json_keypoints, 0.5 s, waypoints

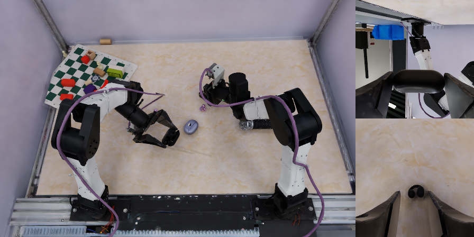R 453 -66 42, 63 69 -36, 74 -67 -1, 37. L 221 75 121, -42 -70 -58, 87 -49 -3, 69. Camera -156 10 960, 47 3 -88, 0 -100 -4
{"right": {"points": [377.9, -149.1, 85.3, 432.0, -46.8, 42.4, 474.1, -85.3, 41.8]}, "left": {"points": [270.7, 159.2, 191.2, 259.3, 53.5, 120.1, 182.1, 97.3, 122.7]}}

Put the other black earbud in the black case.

{"right": {"points": [388.1, -146.6, 70.5, 441.7, -44.5, 26.4, 484.4, -83.6, 25.8]}, "left": {"points": [270.0, 159.0, 191.0, 240.9, 63.8, 119.9, 199.4, 87.3, 121.4]}}
